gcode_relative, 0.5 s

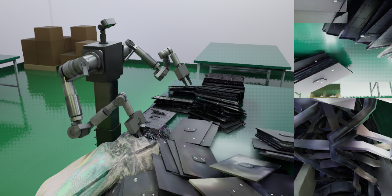R 420 -300 101, 43 10 -90, -12 -98 -16, 30. L 597 222 319, 54 -5 -84, 11 99 1, 80. Camera 944 -1677 905, -32 88 -34, 94 34 0

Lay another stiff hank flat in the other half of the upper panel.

T1 G91 G1 X0.2 Y0.2 Z-0.3 A-0.1 B-0.1 C-0.6 S6.3
T2 G91 G1 X0.0 Y0.6 Z-0.1 A0.0 B0.0 C0.0 S79.3
